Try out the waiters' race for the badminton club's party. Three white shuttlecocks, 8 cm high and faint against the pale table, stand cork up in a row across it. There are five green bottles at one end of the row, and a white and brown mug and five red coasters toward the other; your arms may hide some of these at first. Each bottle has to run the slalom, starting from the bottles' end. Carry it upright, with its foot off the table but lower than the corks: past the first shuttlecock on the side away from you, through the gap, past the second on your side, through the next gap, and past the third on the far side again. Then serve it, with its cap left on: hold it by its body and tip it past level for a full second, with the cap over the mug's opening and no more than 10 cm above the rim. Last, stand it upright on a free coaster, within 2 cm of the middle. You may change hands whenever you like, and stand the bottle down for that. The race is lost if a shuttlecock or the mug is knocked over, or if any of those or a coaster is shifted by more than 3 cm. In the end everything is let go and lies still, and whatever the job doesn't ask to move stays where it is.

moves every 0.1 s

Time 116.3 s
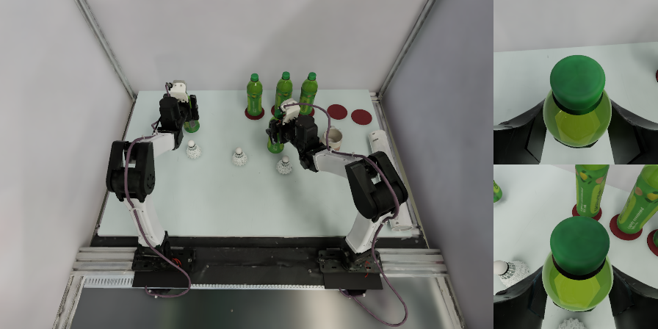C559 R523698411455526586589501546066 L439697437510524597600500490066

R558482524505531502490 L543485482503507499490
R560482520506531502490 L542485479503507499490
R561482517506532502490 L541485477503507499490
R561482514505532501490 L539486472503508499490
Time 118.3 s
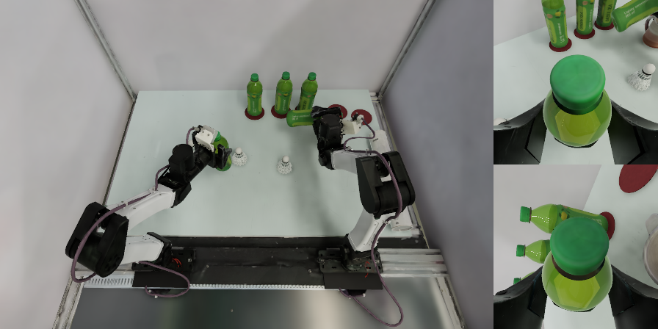C559 R565696420526524593527591469066 L476690382557516581582500443066

R507482502522517566490 L540516471495510503490
R508486502519515557490 L538514476495508503490
R508489501514511542490 L539514480496507503490
R508490501511509529490 L540515485496506502490
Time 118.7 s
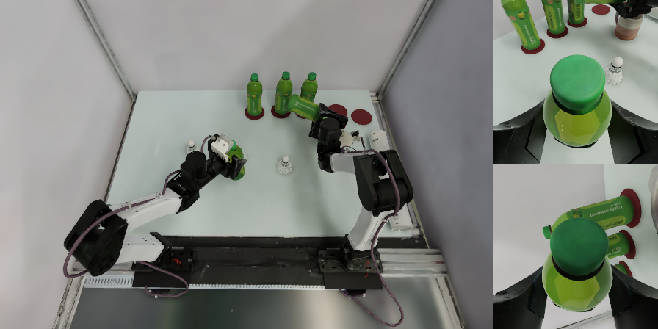C559 R565694421526523594477596483066 L489692374566518573574501433066

R508490500508507518490 L540512490496506502490
R507491500506505511490 L532513496498504500490
R507494499505504507490 L522513501
R507495499504504504490 L512515504501499497490
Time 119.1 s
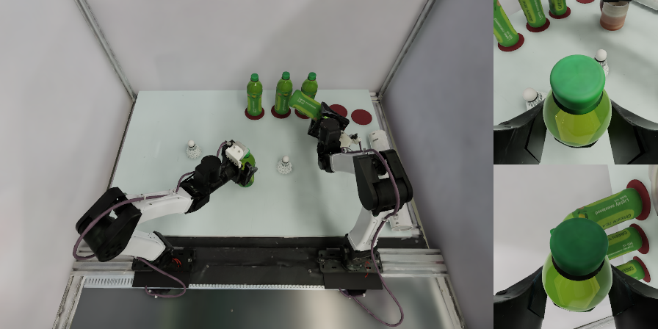C559 R565693421526522594467593487066 L497697371569523568570501429066

R507496499503503503490 L506518503
R506496499502503501490 L503518500
R506497500502503500490 L501519498
R506498500501503500490 L501516497
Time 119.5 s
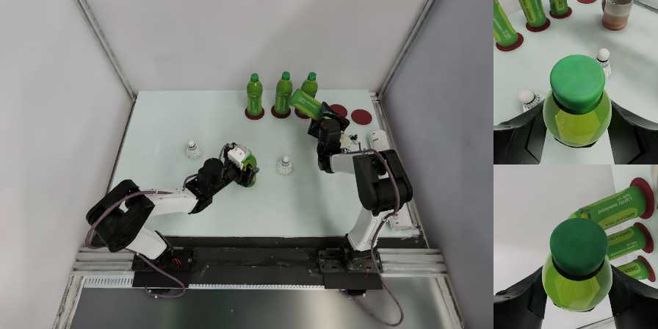C559 R566692421526521594464593490066 L499702372569520569571501429066

R505499500 L501512497
R504500500497500489490 L501508496
R502501500494497478490 L501507496
R501500500488492458490 L500509495
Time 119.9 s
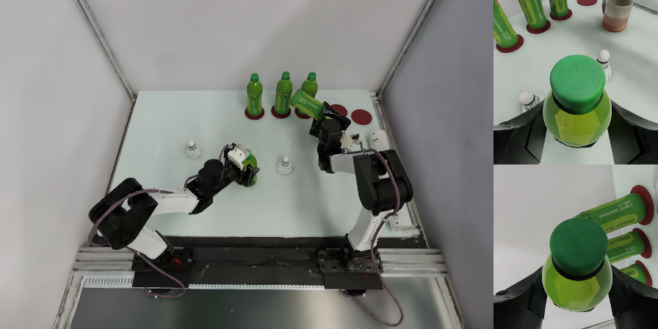C559 R567693421529520594472595488066 L499702372569518570571501429066

R499499500484489442490 L500510495497500501490
R499496500480486430490 L499511496497500501490
R498490501479484423490 L499508498
R498481502481483424490 L499506499
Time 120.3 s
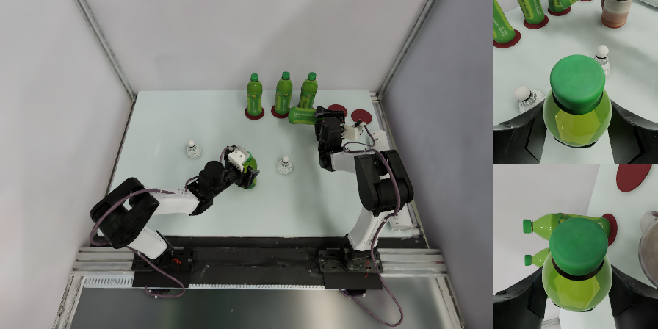C559 R567697421529523593530590468066 L499704371569520569571500429066

R498478501483484427490
R502473508486488443490
R507468515490491458490
R512461524492493470490
